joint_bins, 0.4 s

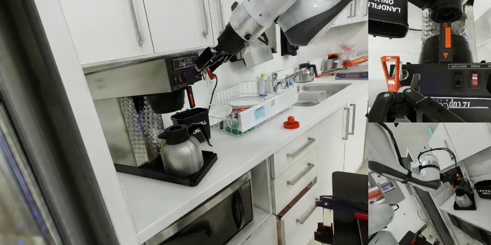R joints -135 35 101 -138 -130 178 87, 522 -219 373, 83 -12 -55, 14 99 0, 84. Camera 222 349 418, 56 -78 -29, -83 -53 -18

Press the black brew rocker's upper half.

128 131 127 127 132 128 122 254
